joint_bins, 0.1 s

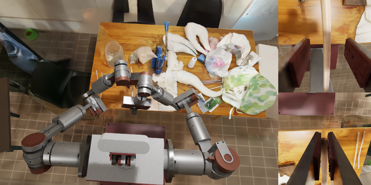R joints 161 -105 -130 -93 66 130 -93, 278 11 244, -3 22 -97, -2 97 22, 7. L joints -135 -114 142 -96 -36 128 -82, 419 19 245, 0 -15 -99, 4 -99 15, 39. Camera 28 -49 1312, 31 2 -95, 6 -100 0

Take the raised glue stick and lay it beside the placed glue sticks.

128 128 128 128 128 128 128 0 128 128 128 128 128 128 128 123
